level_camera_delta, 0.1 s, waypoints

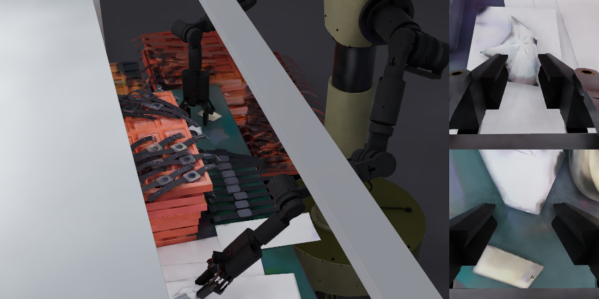R -101 1342 2078, 0 100 1, -96 0 28, 53. L -59 1328 1250, -67 73 -7, -10 0 99, 29. Base. Camera 1364, 0 58 82, 100 0 0

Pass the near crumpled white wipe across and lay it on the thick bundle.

R498502500500500500502 L500501500500501500517 B500500500
